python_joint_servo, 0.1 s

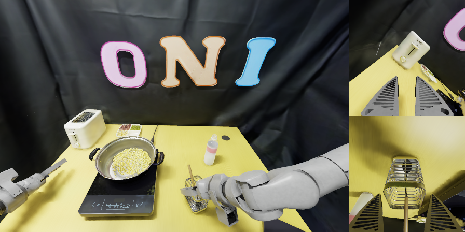R joints 27 -64 -148 -150 -88 -5 61, 247 -96 96, 58 23 -78, -37 93 0, 118. L joints 95 67 14 -69 -113 -8 -37, 380 562 68, 96 -13 -25, 7 -75 66, 45. Base. Camera -119 27 654, 86 -4 -50, -3 -100 4
right.servo_j([0.463, -1.109, -2.582, -2.623, -1.531, -0.086, 1.064])
right.gripper.move(0.118)
left.servo_j([1.653, 1.173, 0.245, -1.198, -1.968, -0.146, -0.646])
left.gripper.move(0.045)
base.move(0.000, 0.000, 0.000)

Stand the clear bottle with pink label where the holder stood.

right.servo_j([0.507, -1.164, -2.622, -2.682, -1.541, -0.056, 1.080])
right.gripper.move(0.120)
